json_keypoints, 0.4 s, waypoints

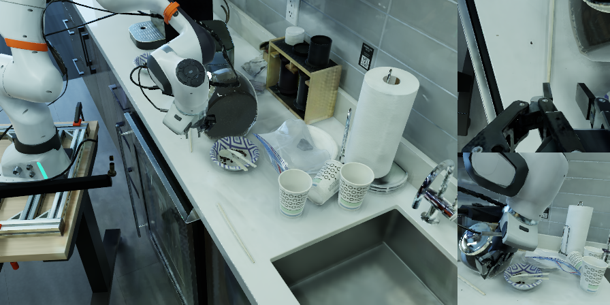R 467 -26 83, -3 46 -89, 99 11 2, 33. Camera 506 -1091 921, 5 76 -65, 100 -6 0
{"arm": {"points": [470.6, -80.8, 189.4, 440.4, -28.6, 82.3, 493.2, -22.9, 83.4]}}

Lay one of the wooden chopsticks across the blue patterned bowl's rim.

{"arm": {"points": [456.2, -77.3, 188.7, 425.3, -15.4, 87.2, 477.8, -11.6, 87.1]}}
